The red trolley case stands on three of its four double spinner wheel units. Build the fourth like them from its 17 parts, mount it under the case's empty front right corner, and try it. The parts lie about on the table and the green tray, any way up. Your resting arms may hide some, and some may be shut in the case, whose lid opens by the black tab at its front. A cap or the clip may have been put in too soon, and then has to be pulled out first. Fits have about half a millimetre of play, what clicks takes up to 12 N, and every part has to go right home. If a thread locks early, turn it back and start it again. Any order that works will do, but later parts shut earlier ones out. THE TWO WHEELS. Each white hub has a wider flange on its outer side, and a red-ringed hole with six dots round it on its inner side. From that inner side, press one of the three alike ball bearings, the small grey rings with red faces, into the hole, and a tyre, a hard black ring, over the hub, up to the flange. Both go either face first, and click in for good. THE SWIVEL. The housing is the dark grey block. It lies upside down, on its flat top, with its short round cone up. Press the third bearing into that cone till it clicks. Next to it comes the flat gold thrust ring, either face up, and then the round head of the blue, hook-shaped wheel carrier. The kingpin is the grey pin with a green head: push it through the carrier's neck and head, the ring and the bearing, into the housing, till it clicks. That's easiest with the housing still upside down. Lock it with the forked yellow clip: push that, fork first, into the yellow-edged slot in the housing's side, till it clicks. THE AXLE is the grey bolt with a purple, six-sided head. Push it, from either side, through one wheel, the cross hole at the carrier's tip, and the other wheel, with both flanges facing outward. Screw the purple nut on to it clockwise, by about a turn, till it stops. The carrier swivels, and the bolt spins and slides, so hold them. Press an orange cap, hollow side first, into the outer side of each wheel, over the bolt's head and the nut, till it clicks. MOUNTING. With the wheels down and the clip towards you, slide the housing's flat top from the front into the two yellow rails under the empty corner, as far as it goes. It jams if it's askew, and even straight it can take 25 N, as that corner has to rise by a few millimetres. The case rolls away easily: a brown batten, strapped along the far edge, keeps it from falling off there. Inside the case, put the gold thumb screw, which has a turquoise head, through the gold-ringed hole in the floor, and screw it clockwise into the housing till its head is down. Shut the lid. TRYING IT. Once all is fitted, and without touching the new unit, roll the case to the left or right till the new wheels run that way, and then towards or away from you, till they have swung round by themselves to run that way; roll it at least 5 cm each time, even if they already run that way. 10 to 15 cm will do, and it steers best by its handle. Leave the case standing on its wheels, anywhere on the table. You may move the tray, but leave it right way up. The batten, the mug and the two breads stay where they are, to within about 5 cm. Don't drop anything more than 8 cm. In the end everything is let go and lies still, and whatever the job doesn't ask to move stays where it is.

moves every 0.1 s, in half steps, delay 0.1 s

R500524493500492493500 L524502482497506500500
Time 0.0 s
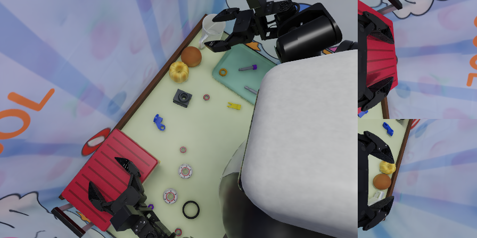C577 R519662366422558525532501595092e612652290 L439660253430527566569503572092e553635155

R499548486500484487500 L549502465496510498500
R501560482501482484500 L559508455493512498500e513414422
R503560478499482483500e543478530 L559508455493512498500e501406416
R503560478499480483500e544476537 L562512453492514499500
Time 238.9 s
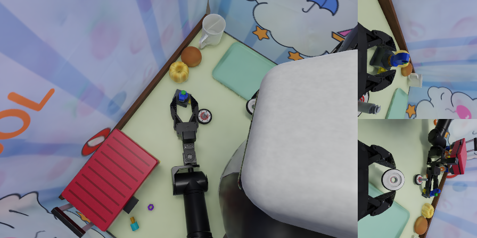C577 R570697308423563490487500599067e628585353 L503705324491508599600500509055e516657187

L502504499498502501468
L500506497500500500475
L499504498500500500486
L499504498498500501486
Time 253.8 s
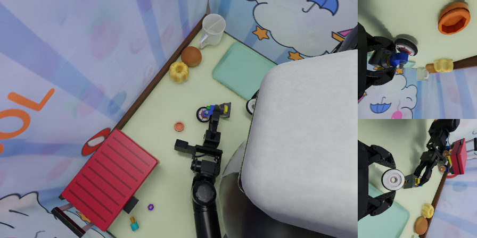C577 R570697308423563490487500599067e628585353 L537707310521532592504405532037e524653171

L499498498
L499494498
L498490501
L500486503
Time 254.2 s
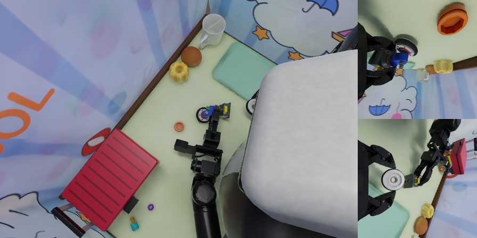C577 R570697308423563490487500599067e628585353 L537707310520534592505406534037e524653170

L498482504
L499480506
L498478504
L501476504e489500496
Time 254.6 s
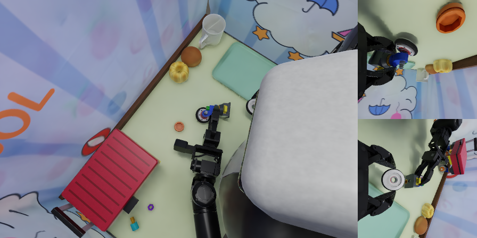C577 R570697308423563490487500599067e628585353 L536705310520535592505406535037e524653170

L501476504e489498496
L502482506
L501486504
L501490504
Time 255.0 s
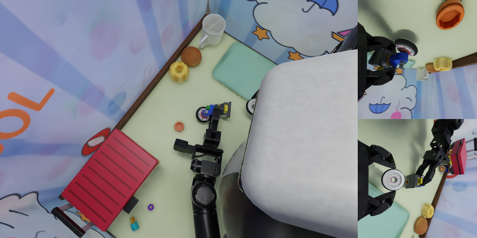C577 R570697308423563490487500599067e628585353 L536703309520535592505406535037e523652169

L501490504
L501490504
L501490504
L501490504
L500494503
L500496503
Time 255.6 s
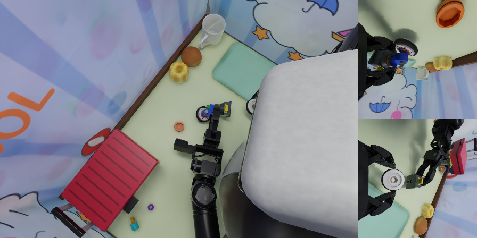C577 R570697308423563490487500599067e628585353 L536702310520534592505406534037e523652169

hold
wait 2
L500506500
L500514500
L502522499
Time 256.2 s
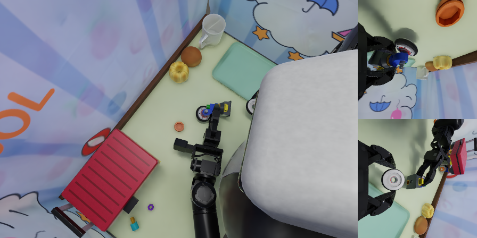C577 R570697308423563490487500599067e628585353 L536703310520533592504406533037e523653169

L502520499
L500514500
L500510500
L500508500
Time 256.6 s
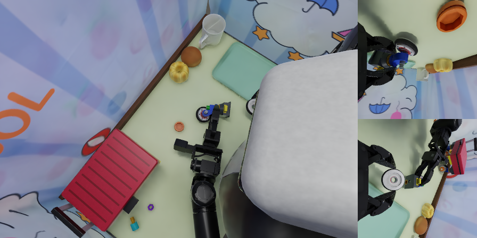C577 R570697308423563490487500599067e628585353 L536705310521533592504406533037e523653170

L499508498
L497506500
L497506500
L500506500
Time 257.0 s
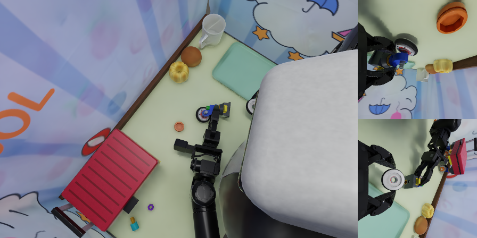C577 R570697308423563490487500599067e628585353 L536706310521533592504406533037e523653170

L500506500501500502505
hold
hold
hold
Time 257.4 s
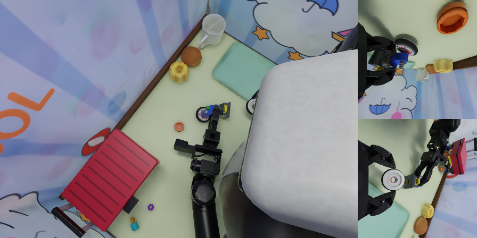C577 R570697308423563490487500599067e628585353 L536707310521533592504406533037e523653171

hold
L499502498500500500509
hold
hold
hold
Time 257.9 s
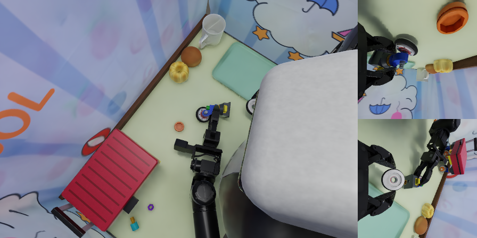C577 R570697308423563490487500599067e628585353 L536707310521533592505405532037e523653171

hold
L499502498498500501514
hold
L499500498500500500496
L499502498500500500492
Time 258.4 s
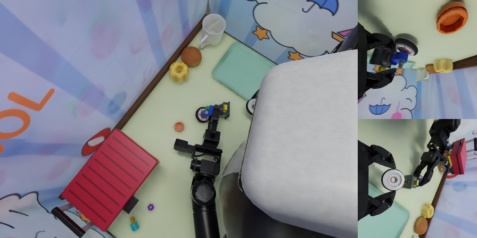C577 R570697308423563490487500599067e628585353 L536707310521533592505406533047e523653171

L500502500500500500492
hold
hold
hold
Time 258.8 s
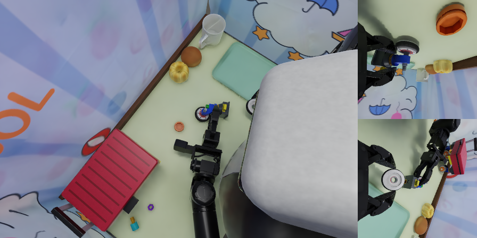C577 R570697308423563490487500599067e628585353 L536707310521533592505406533040e523653171

hold
L503500500
hold
L504502499
L506502498
L506502498
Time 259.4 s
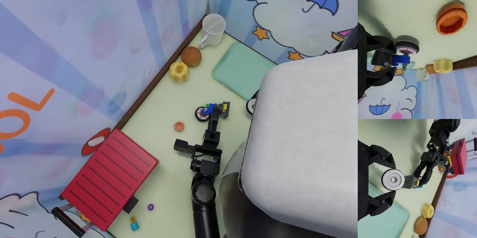C577 R570697308423563490487500599067e628585353 L536707310520533592505406532039e523653171

L506502498
L504502499
L504502499e492500499
L503502498e490500500
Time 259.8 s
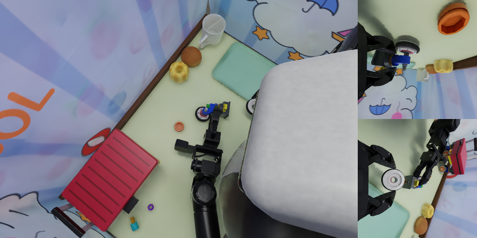C577 R570697308423563490487500599067e628585353 L537707310520533592505406532039e523653171

L500502497
L499502498
hold
hold
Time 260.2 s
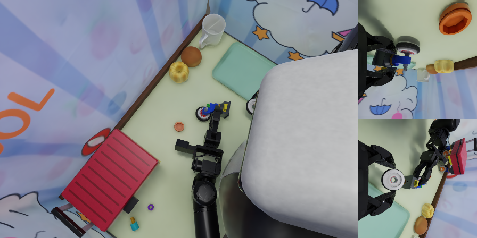C577 R570697308423563490487500599067e628585353 L537707310521533592505406532039e522653171

hold
hold
hold
hold
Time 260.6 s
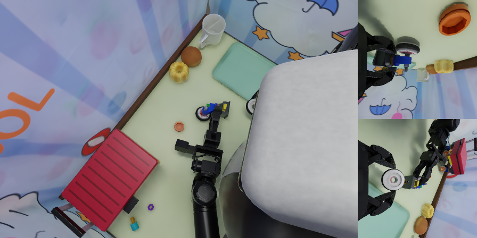C577 R570697308423563490487500599067e628585353 L537708310521533592505406533039e522653170

L501496494491500502511
L500492487485500504511
L500490493476500508509
L499496498466498511500
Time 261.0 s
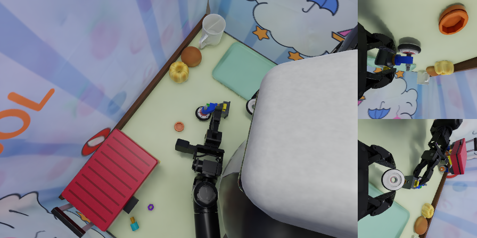C577 R570697308423563490487500599067e628585353 L537708308520541589507409541048e522653170

L503492513474498509500
L507492520486500505500
L503502513490500503500
L500502513
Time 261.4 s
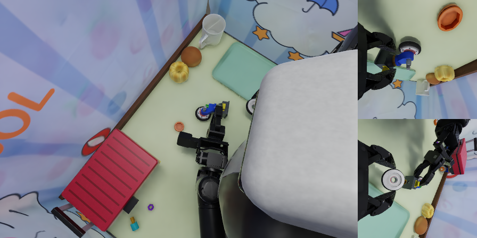C577 R570697308423563490487500599067e628585353 L538708309517557580511418556050e525654173

L503506513
L503510513
L502506509e490504507
Le488502501
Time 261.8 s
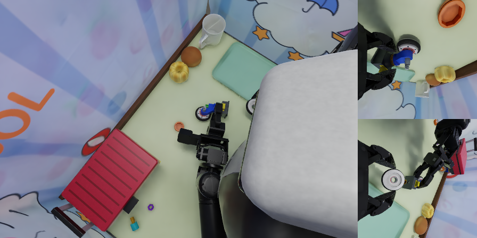C577 R570697308423563490487500599067e628585353 L538709312516558580511418557050e525655176

hold
hold
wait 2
L498504497500498497500
L496504498502498493500
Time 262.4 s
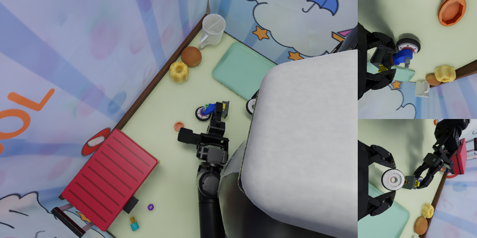C577 R570697308423563490487500599067e628585353 L538709312517558580511418557050e524655176

L495508496503496490500
L492508496503496490500
L496506495
L498504497
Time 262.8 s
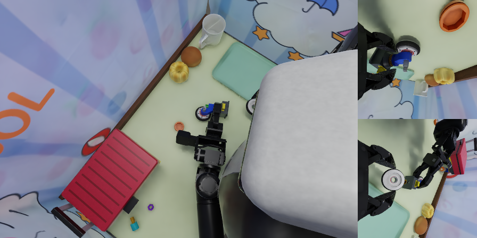C577 R570697308423563490487500599067e628585353 L537710312518555582505417555050e523655175

L502500499500500500492e492500499
L500500500500500500492e490500500
L501500502500502500494
hold
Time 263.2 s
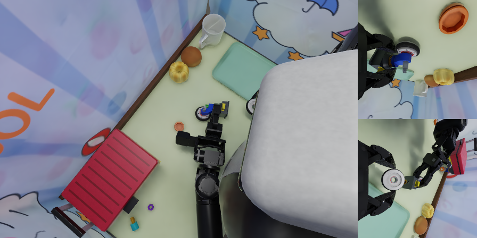C577 R570697308423563490487500599067e628585353 L537710312519555581505417555043e522655175

hold
hold
hold
L502500499500500500480
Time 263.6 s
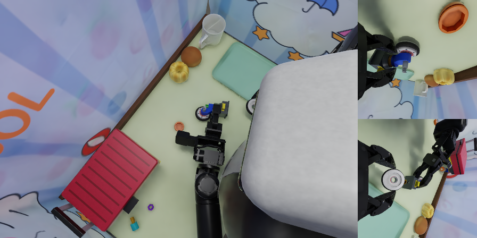C577 R570697308423563490487500599067e628585353 L537710312519555581505417555043e522655175

L502500499500500500480
L502500499500500500485
L499500498500500500487
L499500498500500500487
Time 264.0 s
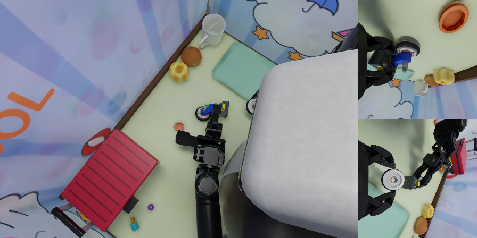C577 R570697308423563490487500599067e628585353 L537710312519555582505417555037e522654175

L500500500500500500487
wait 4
L500498500503500500490
L500496497507500500490
L501498494513500500490
L499498496517500502490
L499498496517500502490
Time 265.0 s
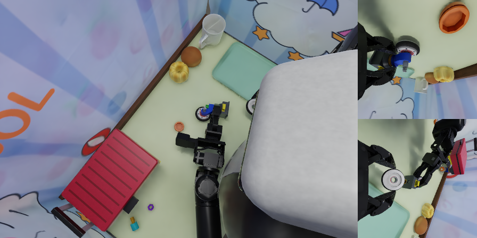C577 R570697308423563490487500599067e628585353 L537709311518548586505412548037e521654173

L501498494518500501490
L502498496518500501490
L502498496517500499490
L502498496516500501490
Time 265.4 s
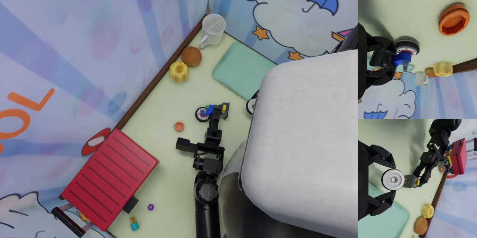C577 R570697308423563490487500599067e628585353 L537709311518537591506407536037e521653171

L499500496513500500490
L502500499507500500490
L500502500
hold
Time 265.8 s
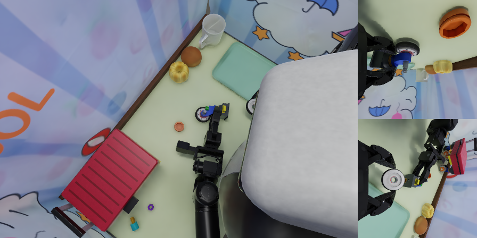C577 R570697308423563490487500599067e628585353 L537709310518532593506405531037e521653171

hold
hold
hold
L501498502500500500514
L500498500500500500506
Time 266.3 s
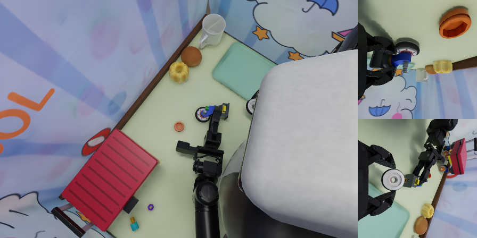C577 R570697308423563490487500599067e628585353 L537709310518532593506405531038e521653171

hold
hold
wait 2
L498498491
L495496481
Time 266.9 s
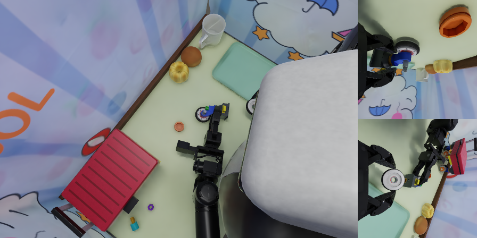C577 R570697308423563490487500599067e628585353 L537708310518531593506405531043e520653169

L493488465
L490478454
L485472444502498506500
L481468439504494515500
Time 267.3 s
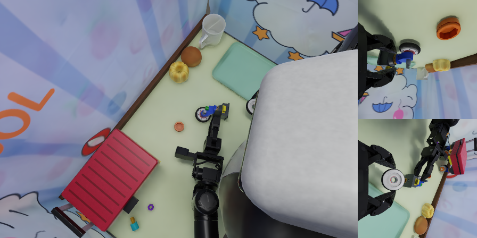C577 R570697308423563490487500599067e628585353 L535704302517531594507405530043e520649162

L484476452507490525500
L488482469509488531500
L492488476508488534500
L493490478508488534500
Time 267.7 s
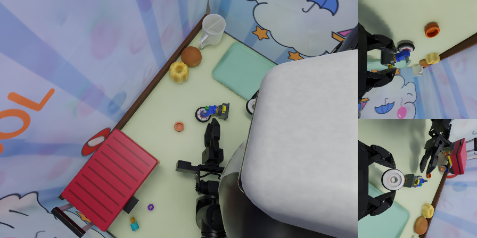C577 R570697308423563490487500599067e628585353 L531700295504528596524407526043e523645155

L494492479509486531500
L494494479509486531500e553490497
L494496479508488534500
L487498480507488535500
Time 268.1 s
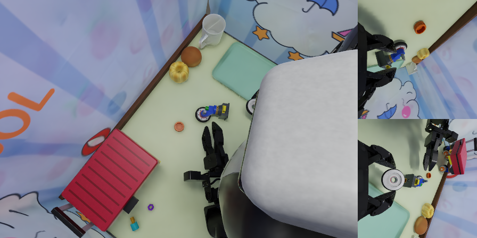C577 R570697308423563490487500599067e628585353 L528697291487519597548415522043e531643153

L486498478504490535500
L489498476504494535500
L489498473501498537500
L488500471499500538500
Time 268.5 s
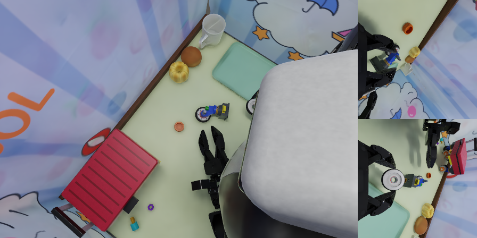C577 R570697308423563490487500599067e628585353 L525695286479510597568430522043e536642154

L487500470496504538500
L488506469491508537500
L490504467488512534500
L490502467487514533500
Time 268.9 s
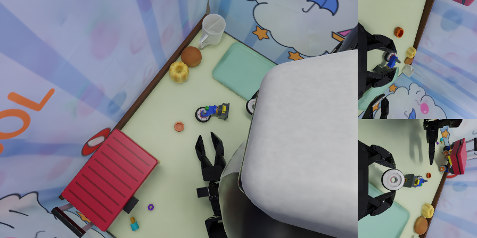C577 R570697308423563490487500599067e628585353 L524695281482509598585452520043e532640150

L493502468484518532507
L494502469480520530507
L494500469481522527506e457464457
L495500471481522527500e458462462
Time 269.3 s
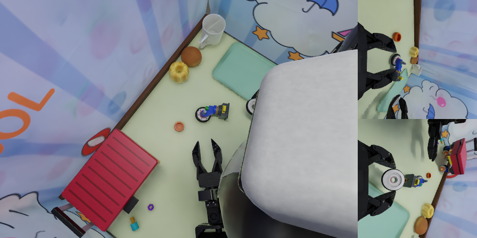C577 R570697308423563490487500599067e628585353 L523696275493519598596474512049e524635143

L494502472481518525500
L495498476485516519500
L498498481488514517500
L499498488493508510500
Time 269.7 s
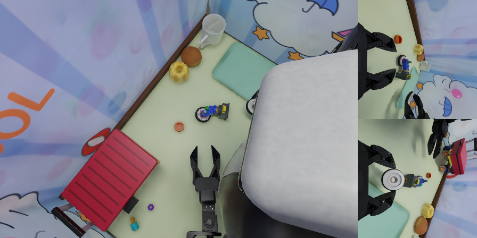C577 R570697308423563490487500599067e628585353 L523696270501530595599490502049e516629138

L500500490493508508500
L499504486491510512500
L498502484489510516500
L498500484490510513500
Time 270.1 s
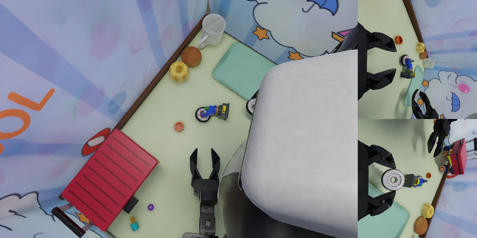C577 R570697308423563490487500599067e628585353 L523697267504536593600498497049e512626136

L500498493495506506500
hold
hold
hold
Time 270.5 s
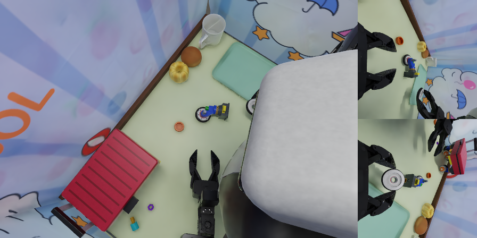C577 R570697308423563490487500599067e628585353 L522696267505538592600500494049e510624135

hold
hold
hold
hold
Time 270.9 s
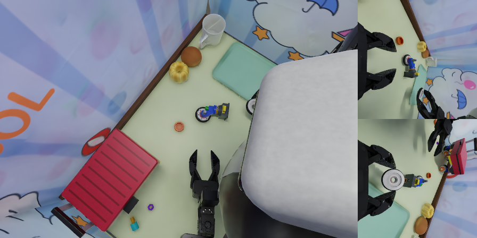C577 R570697308423563490487500599067e628585353 L522697266505538592600500494049e510624135

hold
hold
hold
hold
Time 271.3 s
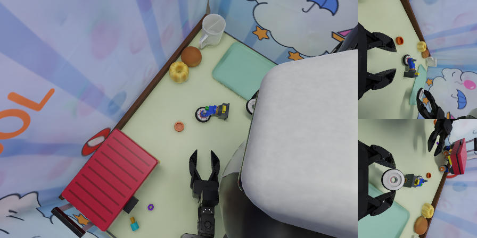C577 R570697308423563490487500599067e628585353 L522697266505538592600500494049e510624135

hold
hold
hold
hold
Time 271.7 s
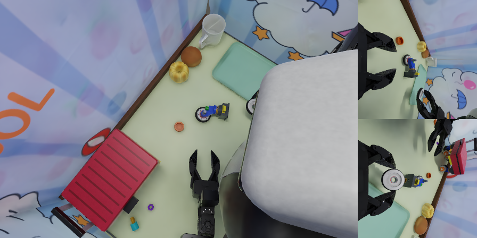C577 R570697308423563490487500599067e628585353 L522697267505538592600500494049e510624135

hold
hold
hold
hold
hold
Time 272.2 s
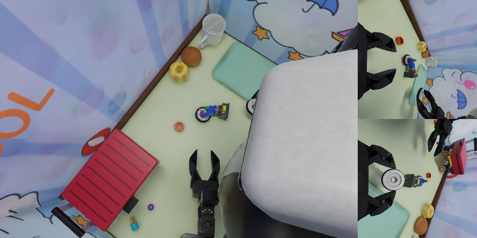C577 R570697308423563490487500599067e628585353 L522697266505538592600500494049e510624135

hold
hold
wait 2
R483464498500496503490
R465430497499492506490
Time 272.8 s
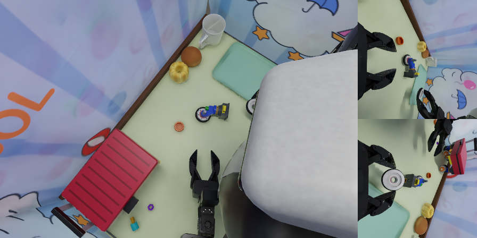C577 R570696308423563490487500599067e628584353 L522697266505538592600500494049e510624135

R440448498500486510490
R428482495499482511490
R420498498500482513490
R447496500500490510490
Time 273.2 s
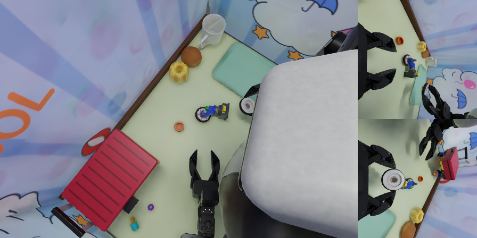C577 R559689306421558480476500597067e626578354 L522697266505538592600500494049e510624135

R447498500503492500490
R438502497504488495490
R416490496503486498490
R446492499504490499490
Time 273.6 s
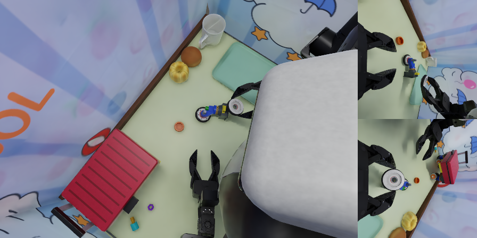C577 R548690306424560475468499595067e625579355 L522697267505538592600500494049e510624135

R445492497507492492490
R439504496508490481490
R424488493507490487490
R430488494507490487490
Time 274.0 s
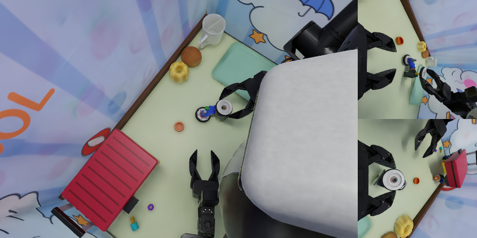C577 R536691305434570473461498592067e624580355 L522697267505538592600500494050e510624135

R437490493506490485490
R438486495506492491490
R449488496505494494490
R466492498503496498490
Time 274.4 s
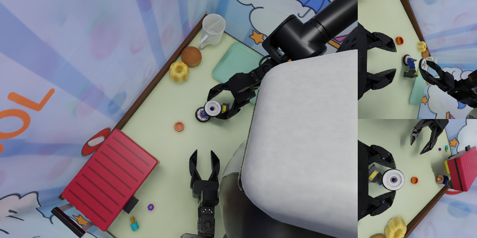C577 R527692304444578473456499590067e622586356 L522697266505538592600500494050e510624135

R476500498
R489512499502498499490
R494514499
R493510500
